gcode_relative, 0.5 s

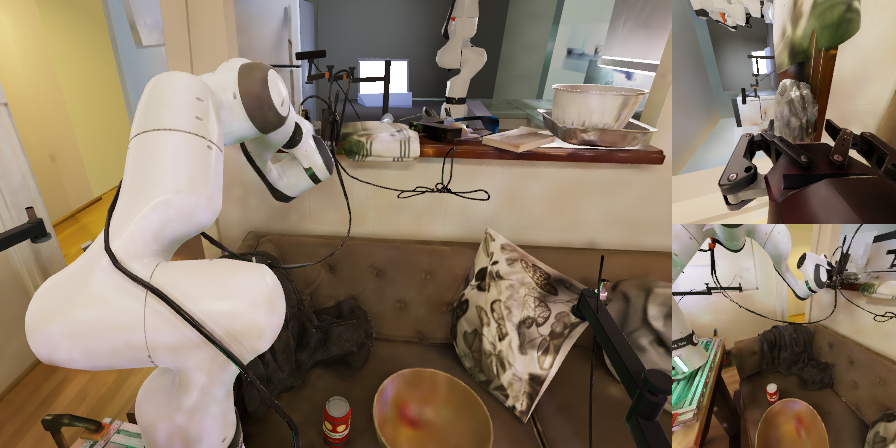R 887 106 780, 96 16 -24, -24 -3 -97, 88. Camera -282 -255 1072, 87 20 -44, 23 -97 0

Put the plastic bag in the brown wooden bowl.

G91 G1 X6.7 Y-0.2 Z4.1 A0.0 B-0.5 C0.0 S47.7
